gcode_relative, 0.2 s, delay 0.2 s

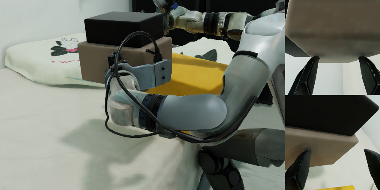R 418 42 729, 31 93 -20, 86 -18 48, 78. L 316 198 695, 74 -67 -10, -14 -1 -99, 58. Camera -176 682 941, 60 -69 -42, -76 -65 -2

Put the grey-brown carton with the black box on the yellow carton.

T1 G91 G1 X-1.7 Y-42.1 Z-0.4 A0.4 B0.9 C-2.2 S78.0
T2 G91 G1 X3.6 Y-37.4 Z1.1 A-0.3 B0.3 C-3.6 S57.7
